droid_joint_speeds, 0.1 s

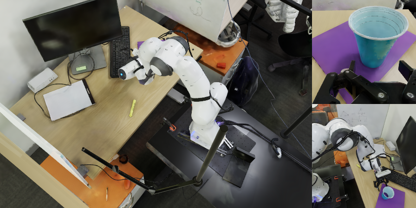R joints 8 39 -8 -117 -73 125 -31, 553 -167 52, 6 -83 -55, -100 -6 -2, 88. Camera -263 709 1733, 31 -34 -89, -75 -66 0

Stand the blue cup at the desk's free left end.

[-0.03, 0.13, -0.13, 0.06, -0.22, 0.07, 0.03, 0.00]
